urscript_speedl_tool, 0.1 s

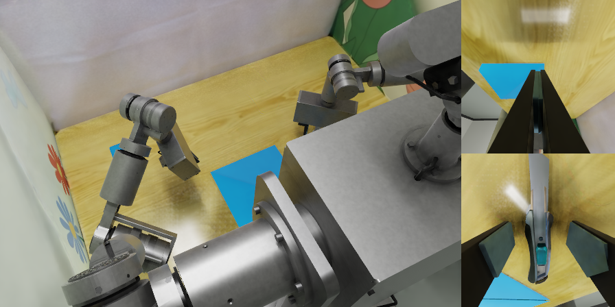R 249 963 675, 0 100 0, 96 0 -26, 61. L -97 863 527, 31 94 15, -43 0 91, 0. Camera 992, 0 84 54, 100 0 0

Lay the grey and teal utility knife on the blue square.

speedl(in_tool([0.001, -0.002, 0.011, 0.00, 0.00, 0.00]), a=5) # right
rq_move(68) # right
speedl(in_tool([0.000, 0.000, 0.000, 0.00, 0.00, 0.00]), a=5) # left
rq_move(255) # left
